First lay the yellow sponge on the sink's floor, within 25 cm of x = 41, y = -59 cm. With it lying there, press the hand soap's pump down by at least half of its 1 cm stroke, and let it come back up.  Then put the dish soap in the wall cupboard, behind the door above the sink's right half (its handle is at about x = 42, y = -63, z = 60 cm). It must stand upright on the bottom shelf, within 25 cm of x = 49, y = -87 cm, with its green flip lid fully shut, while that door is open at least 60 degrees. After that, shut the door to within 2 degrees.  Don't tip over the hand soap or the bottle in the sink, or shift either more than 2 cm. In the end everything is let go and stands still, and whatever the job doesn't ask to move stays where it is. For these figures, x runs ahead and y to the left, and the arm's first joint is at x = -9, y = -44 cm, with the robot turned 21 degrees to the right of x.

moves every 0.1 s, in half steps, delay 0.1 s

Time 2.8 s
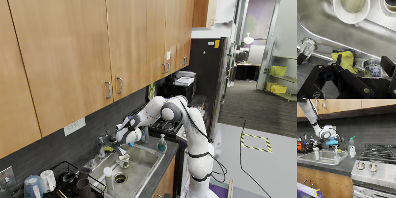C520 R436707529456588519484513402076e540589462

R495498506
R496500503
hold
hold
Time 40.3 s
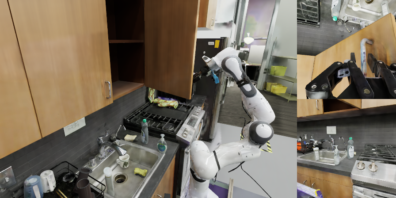C520 R570572528425565514481500402028e650619446

hold
hold
hold
R516502499500496500500
R529502501500492500500
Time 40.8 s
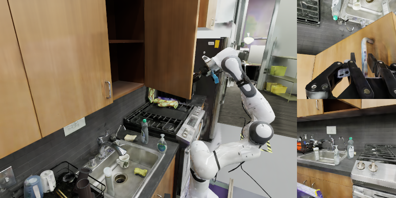C520 R570572528425564515481500402028e650619446

R561502505498484499500
R588502503496476500500
R606502497496472498500
R605498489494472499500
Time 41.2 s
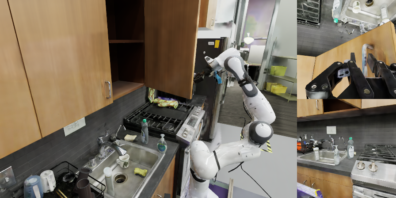C520 R580574530425565511487502401028e650619447

R575500460497484494500
R547504436497496489500
R510516395500518478500
R487528360502536470500
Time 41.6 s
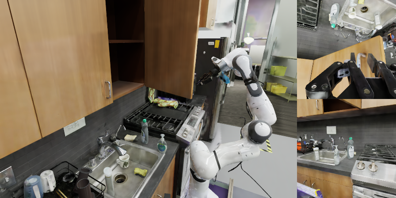C520 R589575526427567508491502400028e650620443

R469544330504554462500
R460556323508564459500
R446568345510568464500
R437576370510568472500
